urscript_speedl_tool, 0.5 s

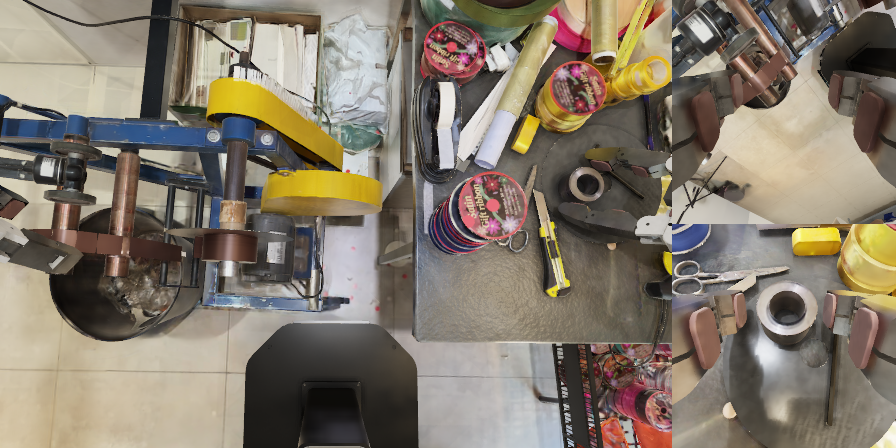R 446 802 178, -55 77 33, 51 0 86, 95. L -407 678 78, 3 100 -8, 73 -8 -67, 102. Camera 838, 2 99 13, 100 -2 0

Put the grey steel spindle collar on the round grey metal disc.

speedl(in_tool([0.052, 0.001, -0.208, 0.00, 0.00, 0.00]), a=5) # right
rq_move(20) # right
speedl(in_tool([0.000, 0.000, 0.000, 0.00, 0.00, 0.00]), a=5) # left
rq_move(0) # left
